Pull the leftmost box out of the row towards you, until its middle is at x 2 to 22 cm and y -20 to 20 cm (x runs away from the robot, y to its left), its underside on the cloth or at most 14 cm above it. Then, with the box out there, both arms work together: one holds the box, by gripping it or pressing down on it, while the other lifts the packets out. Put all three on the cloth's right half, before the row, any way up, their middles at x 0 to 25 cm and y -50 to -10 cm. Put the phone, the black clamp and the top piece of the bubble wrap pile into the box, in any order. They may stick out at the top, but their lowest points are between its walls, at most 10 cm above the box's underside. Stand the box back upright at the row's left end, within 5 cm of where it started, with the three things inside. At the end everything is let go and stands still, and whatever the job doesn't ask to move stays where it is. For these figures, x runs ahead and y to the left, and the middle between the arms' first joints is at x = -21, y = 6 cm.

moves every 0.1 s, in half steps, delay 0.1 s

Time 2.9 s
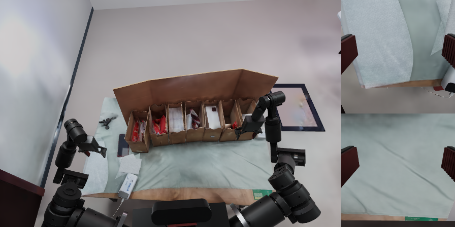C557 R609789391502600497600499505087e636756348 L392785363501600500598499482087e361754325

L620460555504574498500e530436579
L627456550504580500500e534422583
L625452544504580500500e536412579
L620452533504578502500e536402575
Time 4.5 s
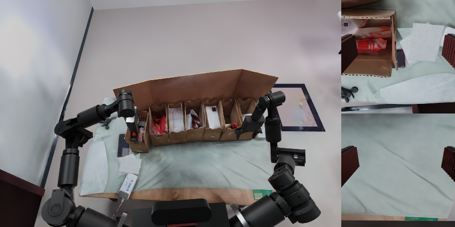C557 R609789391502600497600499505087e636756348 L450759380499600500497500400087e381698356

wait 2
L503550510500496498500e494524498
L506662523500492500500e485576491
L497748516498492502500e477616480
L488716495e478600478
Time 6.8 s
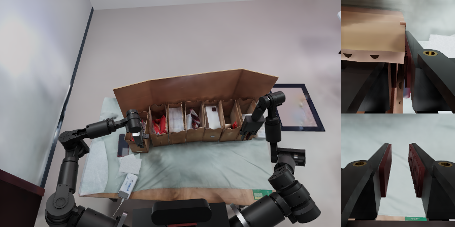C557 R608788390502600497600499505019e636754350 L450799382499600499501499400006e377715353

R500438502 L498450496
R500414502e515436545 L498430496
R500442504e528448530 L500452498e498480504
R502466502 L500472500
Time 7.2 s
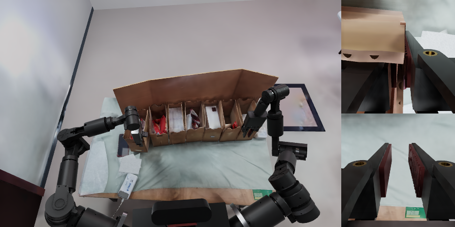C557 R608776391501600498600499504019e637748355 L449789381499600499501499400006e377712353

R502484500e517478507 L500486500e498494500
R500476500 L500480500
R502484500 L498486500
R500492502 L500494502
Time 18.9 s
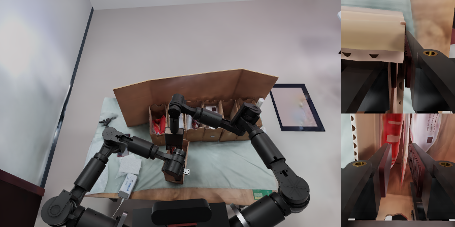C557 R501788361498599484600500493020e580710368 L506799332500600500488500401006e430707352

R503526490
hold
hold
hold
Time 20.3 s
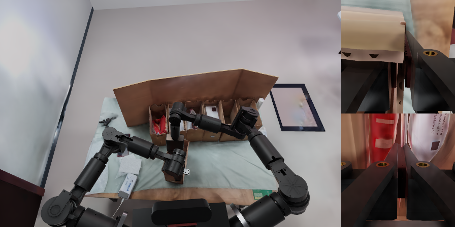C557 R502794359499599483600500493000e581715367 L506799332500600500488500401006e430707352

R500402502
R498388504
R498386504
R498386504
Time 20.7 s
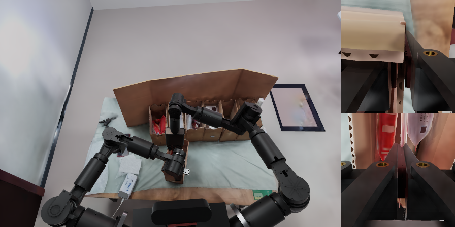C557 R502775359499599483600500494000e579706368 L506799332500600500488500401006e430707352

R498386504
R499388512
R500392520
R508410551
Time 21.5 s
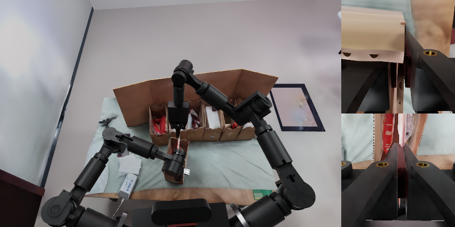C557 R510735371499598483600500494000e578682367 L506799332500600500487500401006e430707352

R583436486
R565452485
R543468491
R520486496
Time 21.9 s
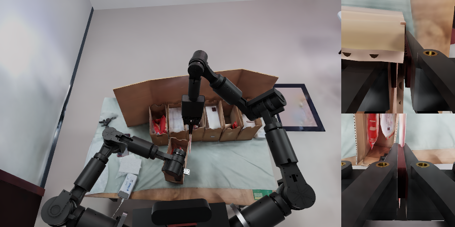C557 R522725369499599483600500493000e587679369 L506799332500600500487500401006e430707352

R506496498
hold
hold
R508516503498502496500e502508502
R529566510499504484500e504526506
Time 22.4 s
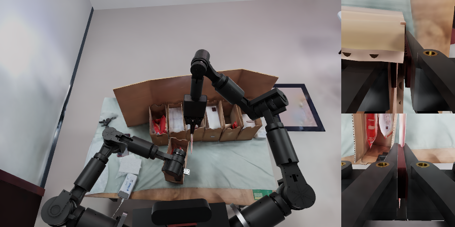C557 R523725369499599483600500493000e589681370 L506799332500600500487500401006e430707352

R561628515501506466500e505552510
R599682514502506450500e507576511
R636712502501504440500e513594511
R673722487499498434500e521606508
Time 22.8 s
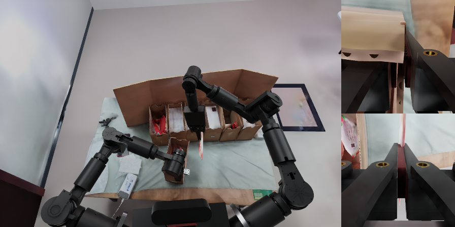C557 R542758371529594483594468489000e591693371 L506799332500600500487500401006e430707352

R701712471499490432500e526610500
R714690456499484432500e529608494
R715656446497480436500e529600488
R701620445494476443500e529590484
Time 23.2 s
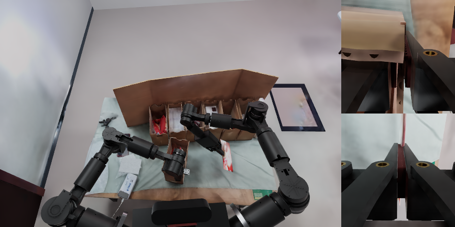C557 R584797364570570488570429496000e596713371 L506799332500600500487500401006e430707352

R672586449493476455500e527574484
R629556460492480467500e523556486
R578528474496488480500e515534491
R531510490499496492500e506512496
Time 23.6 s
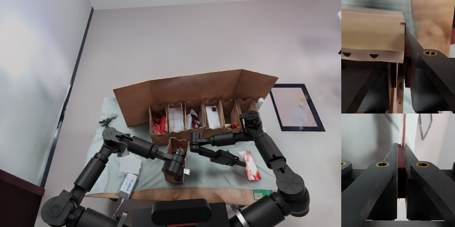C557 R610810356586551495551414507000e600725369 L506799332500600500487500401006e430707352

R506502498
hold
hold
hold
R502500500500500500536
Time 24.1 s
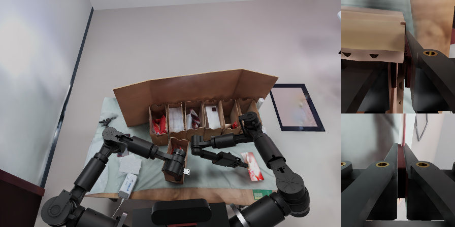C557 R612811355587549496549413508000e600726368 L506799332500600500487500401006e430707352

R500500500500500500536
R500500500500500500531
R500500500500500500512
hold
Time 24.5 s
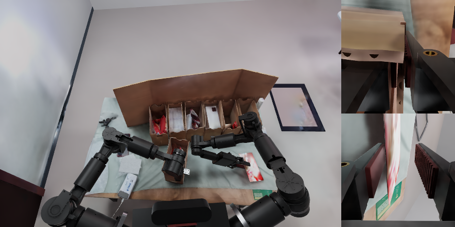C557 R612811355587549496549413508035e600726368 L506799332500600500487500401006e430707352

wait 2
R494496500
R486490501
R472476502500500502500
R460466501
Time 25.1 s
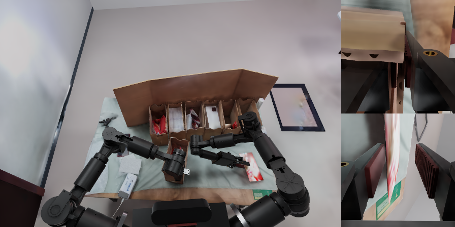C557 R609808356587549496549413508035e599724369 L506799332500600500487500401006e430707352

R446450502497504514500
R438438501496506524500
R436426503496510530500
R434422501495510534500
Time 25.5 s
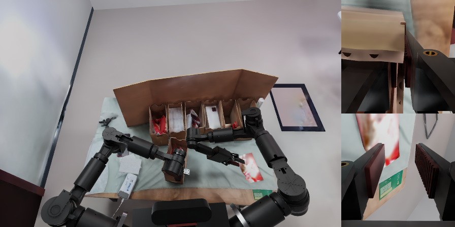C557 R597796355579561491561421508035e600716371 L506799332500600500487500401006e430707352

R434422503495510536500
R434422501495510536500
R434420501495512536500
R432420503493512536500
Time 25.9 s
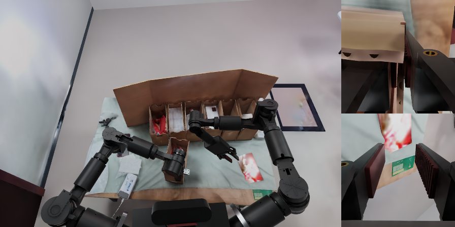C557 R586782355563576484577437506035e606705373 L506799332500600500487500401006e430707352

R432422503493512538500
R434422501495512538500
R436422501495510536500
R436422501495510534500
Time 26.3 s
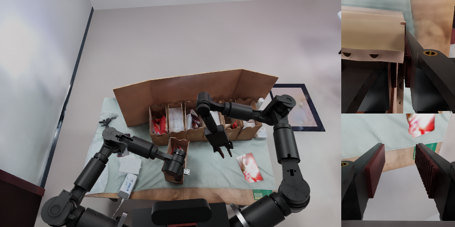C557 R570765355537590475593462501035e614695374 L506799332500600500487500401006e430707352

R450442502496508526500
R468460502499506518500
R486480501499504508500
R496494500
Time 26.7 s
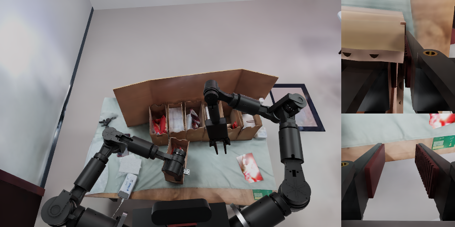C557 R563755355523593473597475497035e617691373 L506799332500600500487500401006e430707352

hold
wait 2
R470506502500502506500e488504501
R394524502499508518500e454514505
R307542499496514530500e413526503
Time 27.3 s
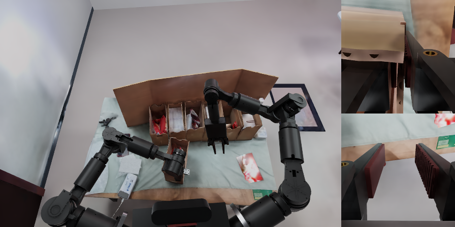C557 R554758355517594471598481495035e612692373 L506799332500600500487500401006e430707352

R253550497495520538500e388534498
R248548493495522536500e384536489
R286540490496518530500e399530484
R362526492497510518500e433520487
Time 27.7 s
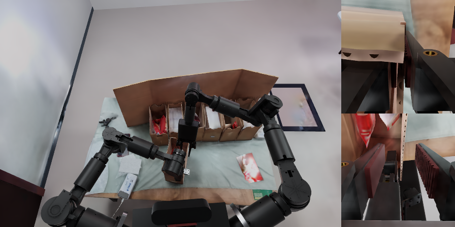C557 R505767355488594468598505481035e595697373 L506799332500600500487500401006e430707352

R444510494499504508500e470510494
R488502499
hold
hold
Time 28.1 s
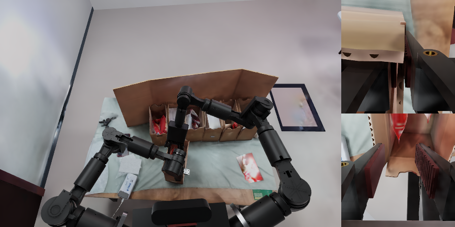C557 R498768354485594468597509479035e589699372 L506799332500600500487500401006e430707352

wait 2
R498508496
R497516492496500500500
R497522488
R497524486494502500500
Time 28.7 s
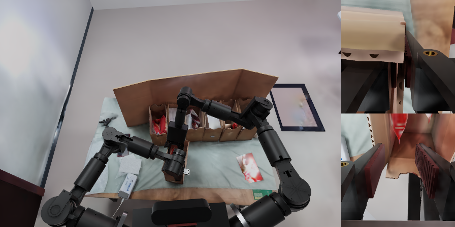C557 R498770354484593467597508478035e589701371 L506799332500600500487500401006e430707352

R497526484
R497526484496502500500
R499516490
R494516494496500502500
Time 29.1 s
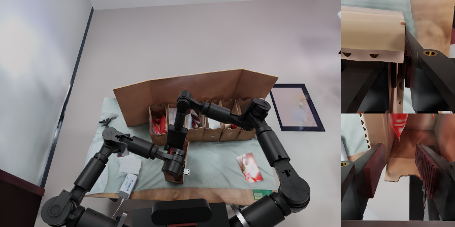C557 R497775351484592465597508477035e588704371 L506799332500600500487500401006e430707352

R488520493
R486526493496500500500
R484526493
R490516495
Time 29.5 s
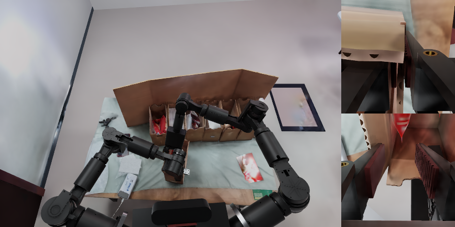C557 R494779350484591462597508476035e587707371 L506799332500600500487500401006e430707352

R490514495498500500500
R488520495
R492514495
R498514494498500502500
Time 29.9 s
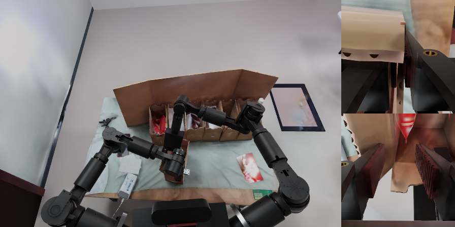C557 R492782349484591462597508476035e586709370 L506799332500600500487500401006e430707352

R503520490
R511522487496500500500
R517520487
R517522487
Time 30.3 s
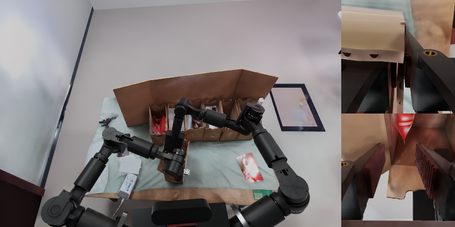C557 R494786347483590460597508476035e587711370 L506799332500600500488500401006e430707352

R517522485
R509524487
R499526488
R497516492
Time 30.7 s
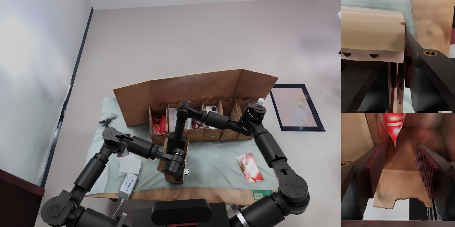C557 R496791345483590460597508476035e590714370 L506799332500600500488500401006e430707352

R497516492
R497522492
R499518492
R498518496
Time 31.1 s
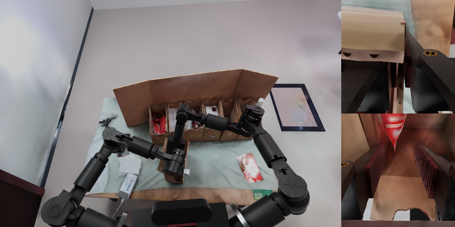C557 R495794343483590460597508476035e589716369 L506799332500600500488500401006e430707352

R496524496
R496530496
R496530496
R498526502
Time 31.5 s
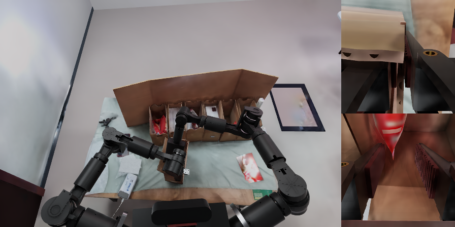C557 R494799342483590460597508477035e589718369 L506799332499600500488500401006e430707352

R499524508502500500500
R499516508
R499512512504500498500
R501512516506500498500
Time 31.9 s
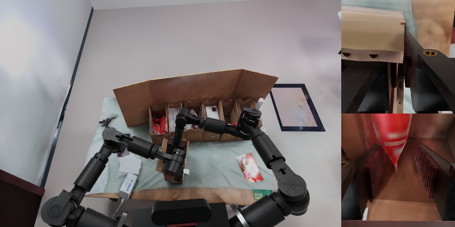C557 R495803344484590461597508477035e588720368 L506799332499600500488500401006e429707352

R501512516506502498500
R503508516
R503506518504500500500
R503504518
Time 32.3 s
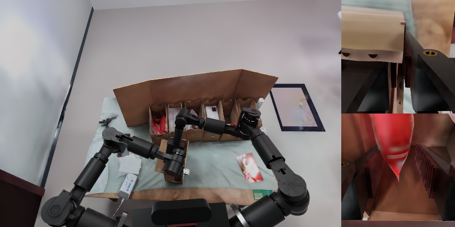C557 R495805346484592463597508478035e588719368 L506799332499600500488500401006e429707352

R503504514504502498500
R503504514
R501502514
R501502512
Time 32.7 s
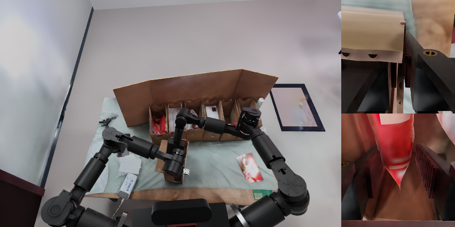C557 R496806349485592465597508477035e588719368 L506799333499600500487500401006e429707352

R501502512502500500500
R503502510
R503502510
R501502508
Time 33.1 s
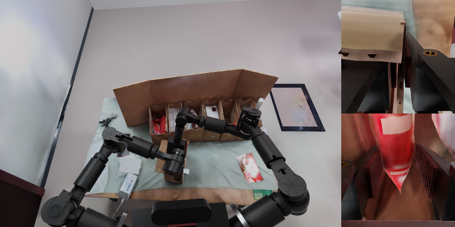C557 R496806350484593465597508478035e588719369 L506799333499600500488500401006e429706352

R501502508502502498500
R501502508
R499500508
R502502506
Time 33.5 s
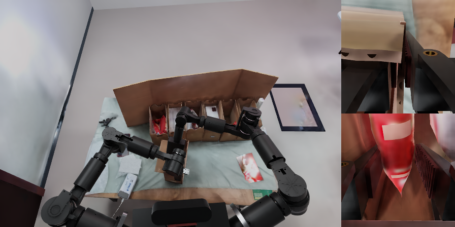C557 R496806351485593466597508478035e588718369 L506799333499600500488500401006e429706352

R502502506
R501502508502500500500
R501502508
R501502508
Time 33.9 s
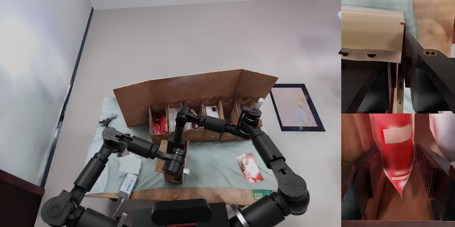C557 R496806352485593466597508478035e588718369 L506799333499600500488500401006e429706352

R501502508
R501502508
R501502508502502498500
R501502508
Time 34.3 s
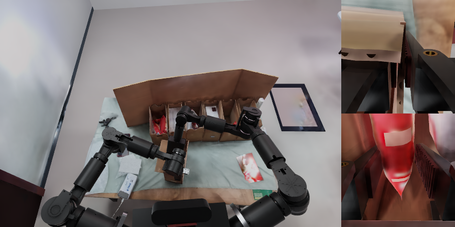C557 R496806353485593467597508478035e588718369 L506799333499600500488500401006e429706352

R502502506
R502502504
R502502504
R502502504
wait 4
R500502504502502500465
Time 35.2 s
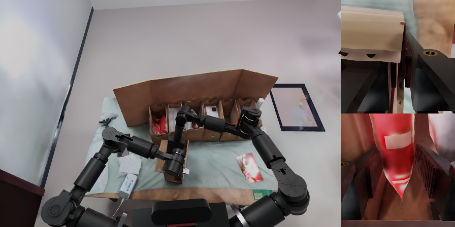C557 R496806353485593467597508478035e588718369 L506799333499600500488500401006e429706352

R502502504502502500465
R502502502500500500475
R502502500500498500479
R500500500500500500479
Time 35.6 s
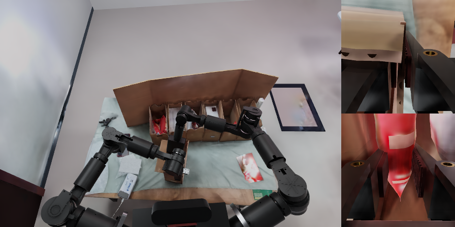C557 R496806354484593468597509478021e589718369 L506799333499600500488500401006e429707352

R500500502500500500479
R502484500
R500468500
R500432500
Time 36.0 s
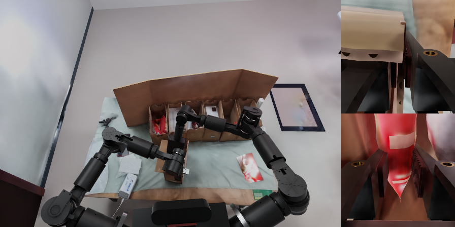C557 R497805354485594468597508477021e589717369 L506799333499600500488500401006e429707352

R498404500
R498390502
R498388502
R498386502
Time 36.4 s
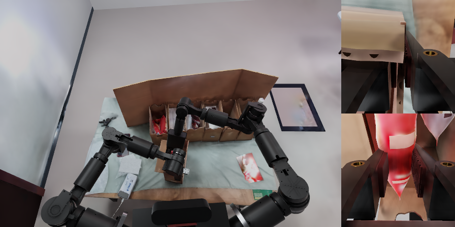C557 R497784355485594468597508477021e588707371 L506799333499600500488500401006e429707352

R498386500
R498388502
R498388506
R509402535
